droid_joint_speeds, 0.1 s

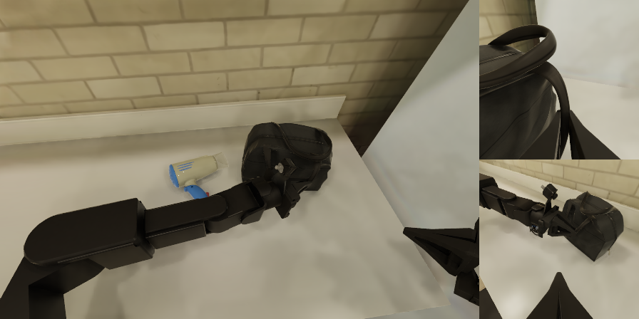R joints -74 99 56 -104 -111 39 42, 449 -376 225, 64 68 -34, 73 -68 1, 0. L joints 89 0 -91 77 90 9 -8, 612 -266 131, 36 -92 -16, -93 -36 0, 8. Torso joints 140. Base. Camera 340 -91 569, 63 -4 -78, -5 -100 0

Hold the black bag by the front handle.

[0.00, 0.00, 0.00, 0.00, 0.00, 0.00, 0.00, 1.00, 0.00, -0.24, 0.00, 0.34, 0.00, -0.39, -0.02, 1.00, 0.000, 0.000, 0.000, 0.00]
